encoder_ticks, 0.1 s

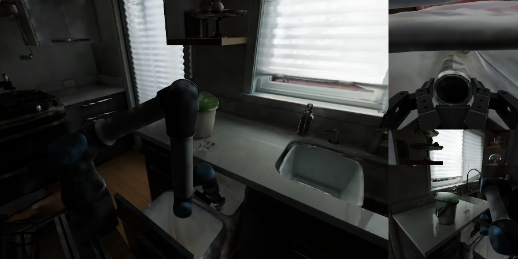R joints -223 -23 115 -195 -73 135, 527 -217 -259, 36 5 -93, -6 100 3, 55. Camera -52 -702 543, 60 67 -44, 74 -68 -2
-493,1783,3357,-171,1213,3590,55

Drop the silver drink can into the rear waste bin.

-489,1804,3340,-175,1211,3594,55
